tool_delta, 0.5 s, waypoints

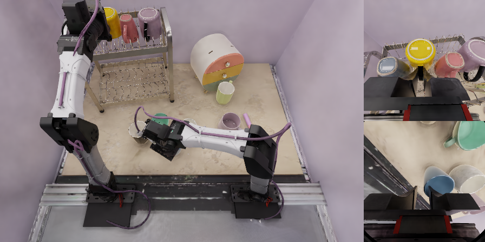R -45 765 271, -23 95 20, 48 -7 87, 33. L -293 453 667, 0 26 96, 100 0 0, 13. Camera 858, 0 87 49, 100 -1 0

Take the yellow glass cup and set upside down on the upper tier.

R509504500501504502467 L496499493499499500529
